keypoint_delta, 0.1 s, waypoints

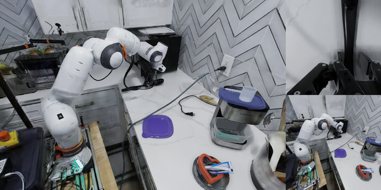R 13 585 979, -36 93 0, -34 -13 93, 36. Camera 602, -1 57 82, 100 2 0

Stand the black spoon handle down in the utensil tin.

R498505495502501500500498509
